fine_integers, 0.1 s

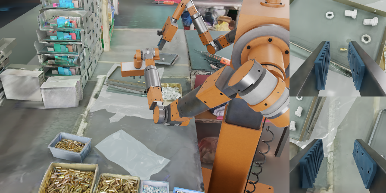R 486 -469 187, 41 15 -90, 34 -94 0, 37. L 529 -218 113, 29 -63 -72, -90 -44 2, 22. Camera 75 867 760, 30 -78 -55, -94 -35 0
48598,-46852,18718,-29461,-5200,-6676,3677,52882,-21797,11324,22012,-13557,8687,2158

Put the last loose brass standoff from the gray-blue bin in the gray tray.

48603,-46843,18723,-29458,-5199,-6704,3758,54249,-16882,12739,23275,-11757,8467,2110
